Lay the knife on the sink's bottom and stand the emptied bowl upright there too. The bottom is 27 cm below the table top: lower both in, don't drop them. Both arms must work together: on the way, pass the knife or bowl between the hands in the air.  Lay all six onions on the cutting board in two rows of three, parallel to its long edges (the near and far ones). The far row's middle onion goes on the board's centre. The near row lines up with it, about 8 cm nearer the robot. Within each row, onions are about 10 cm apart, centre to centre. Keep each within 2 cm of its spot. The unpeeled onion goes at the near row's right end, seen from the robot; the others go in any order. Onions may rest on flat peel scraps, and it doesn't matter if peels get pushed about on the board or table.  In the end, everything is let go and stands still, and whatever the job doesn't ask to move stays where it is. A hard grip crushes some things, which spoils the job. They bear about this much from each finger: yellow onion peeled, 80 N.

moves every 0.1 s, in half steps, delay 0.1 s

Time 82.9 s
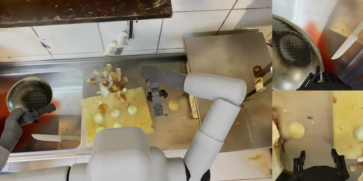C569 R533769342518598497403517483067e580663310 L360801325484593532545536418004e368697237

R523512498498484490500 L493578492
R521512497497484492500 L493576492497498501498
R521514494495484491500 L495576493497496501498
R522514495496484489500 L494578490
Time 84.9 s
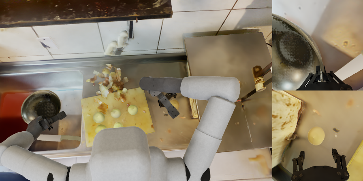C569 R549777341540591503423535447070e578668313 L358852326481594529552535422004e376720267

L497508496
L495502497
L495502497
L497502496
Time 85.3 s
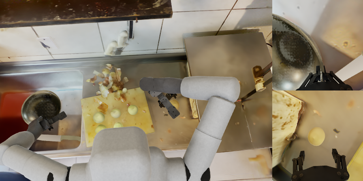C569 R549777341541591503423536446070e578668313 L358853326481594529552535422004e377721267

L497502496
L497502496
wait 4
R513518502498498499500
R523538503 L501502498
R529548501 L501504498
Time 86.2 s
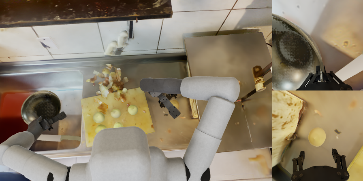C569 R551779341541591503425536445070e578669314 L357853325481594529552535422004e377721267

R526548502 L500504500
R515530501
R513526497e518532500 L500502500
R513530502e521536499 L500504500
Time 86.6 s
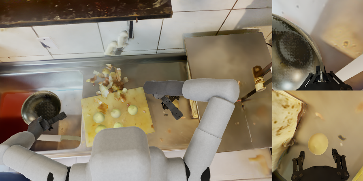C569 R555787341542591503425536445071e581675315 L357854325481594529551535422004e377722268

R512532499
R508524502
R507518504 L500502500
R505516503
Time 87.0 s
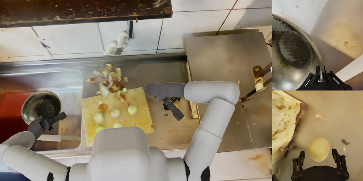C569 R558792341542591502425536445071e583681315 L357854325481594529551535422004e377722268

R505514503
R505514503e513520497
R505512503e513522495 L500502500
R504512500
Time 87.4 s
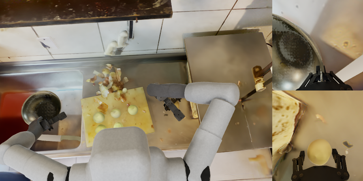C569 R559795342542591502425536445071e584683315 L357854325481594529551535422004e377722268

R502506501
hold
hold
hold
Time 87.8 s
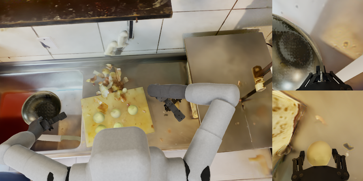C569 R560797341542591502425536445071e585685314 L357855325481594529551535422004e377722268

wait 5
R499500502500500500460 L500500500500500500540
R499500502500500500460 L500500500500500500540
R500500500500500500460 L501502498498500499540
R500500500500500500460 L501502498498500499523
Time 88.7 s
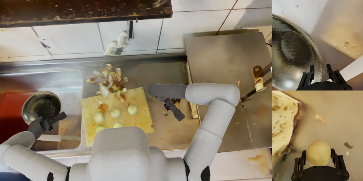C569 R560797342541591502424536445060e585685314 L357855325480594529551535422038e377722268

R500500500500500500460 L503500499501500498510
hold
hold
hold
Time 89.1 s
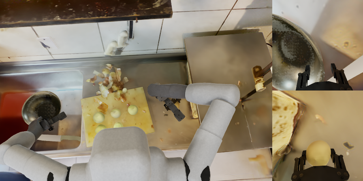C569 R560797342541591502424536445060e585685314 L357855325481594529552535422054e377722268

hold
R487472498 L502494496
R474446498 L503488495
R475446506 L501486498
R475446506 L501484498
R472438502 L501482498
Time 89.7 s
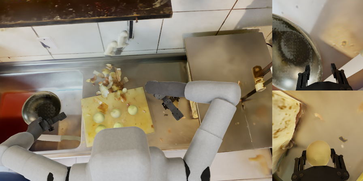C569 R556788341541591501424535446060e584679314 L358853324481594529552534422054e376720266

R469430505 L502480496
R462434499e462434495 L504472495
R457440497503500499490e452432494 L504466493
R453456491504504500490 L504464493
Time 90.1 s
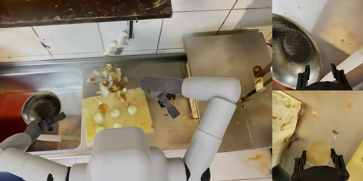C569 R548775340540591501423534446060e578669313 L359848323481594529552534422054e374716264

R448470483504508502490 L504464491
R443486474502510501490 L504464493
R442496474502510501490e438474503 L503462495
R443504472501510503490e438478503 L502462496
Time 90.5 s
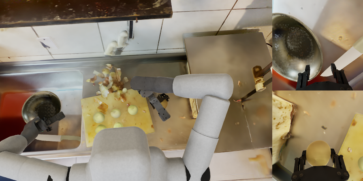C569 R537771335539592499419534452060e569662314 L360840322481594529552534422054e371711259

R447502476502510501490 L503462499
R446504474502510501490 L502462501
R443504472501510503490 L501460503
R442506469501510503490 L500460504
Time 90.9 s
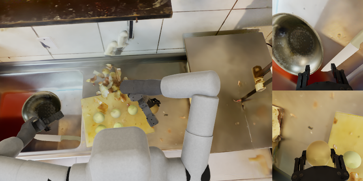C569 R525772329537593496415533459060e558660315 L360833321481594528552534422054e369706255

R441506471501510503490 L500460504
R442506469501510503490 L500460504
R441506471501510503490e453502499 L498460504
R442510469499510502490 L497460505
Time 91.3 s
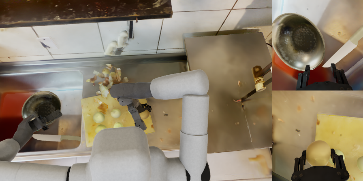C569 R513773322535594494411531467060e550661315 L360825321481594528552534422054e368703250

R443512470501510503490 L499460506
R458534468501510503490 L500458504
R470550470499508502490 L500458504
R486540478 L498468504
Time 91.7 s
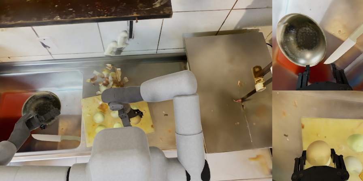C569 R502778316532594491408529474060e542664316 L360818321481594528552534421054e368700245

R503536490500502500490e505536516 L500474504
R509538495e516540517 L499476502
R511536487 L498478504
R509528491 L498482504
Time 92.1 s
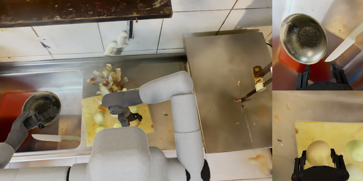C569 R502786314531595491407528475060e541671319 L360813321481594529552534422054e368698242

R509522495 L499484502
R508518497 L499488502
R508516497e513526509 L499490502
R506516496e515528510 L499490502
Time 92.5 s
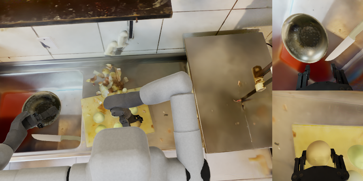C569 R504790313531594491408528475060e541675320 L360810321481594529552534422054e368698241

R504516493 L498488504
R504514497 L498488504
R504510500 L499492502
R504506500 L497496501
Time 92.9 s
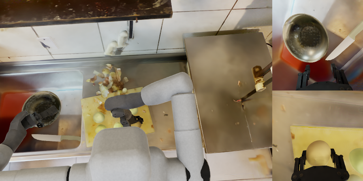C569 R504793312531595491407528475060e543678321 L360808321481594529552534422054e368697240

hold
hold
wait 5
R502502501500502500514
R502502501500502500513
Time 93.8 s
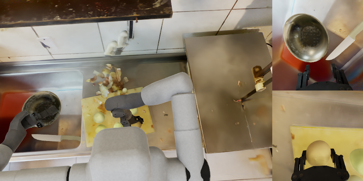C569 R504793312531595491407528475061e543679321 L360808321481594529552534422054e368697240

R502500501500500500511
R500498500
hold
hold
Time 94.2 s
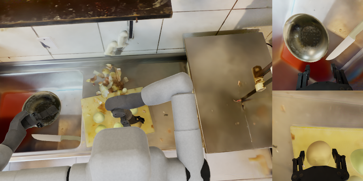C569 R504793312531594491407528475070e543678321 L360808321481594529552535422054e368697240

hold
R489468504
R479436507
R475412510504502511500
R478402509506502519500
R488400507510502525500
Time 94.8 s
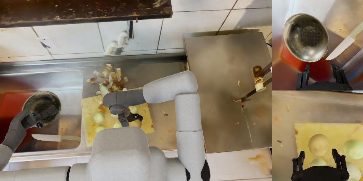C569 R501777313525596491405523477070e548669318 L360808321481594529552535422054e368697240

R494404504512502530500e582414460
R499442502506500519500e548442470
R503480504
hold
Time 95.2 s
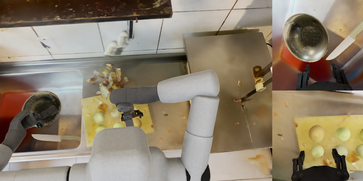C569 R500765314512599496403511478070e558658313 L360808321481594529552535422054e368697240

hold
hold
hold
hold
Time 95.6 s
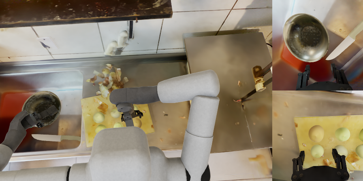C569 R500765314512599496403511478070e558658313 L360808321481594529552535422054e368697240

hold
hold
hold
hold
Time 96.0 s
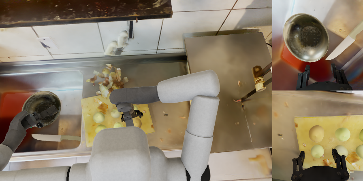C569 R500765314512599496403511478070e558658313 L360808321481594529552535422054e368697240

hold
hold
hold
hold
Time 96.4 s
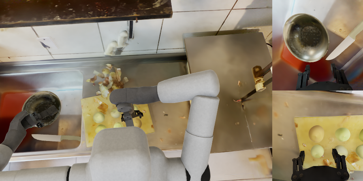C569 R500765314512599496403511478071e558658313 L360808321481594529552535422054e368697240

done
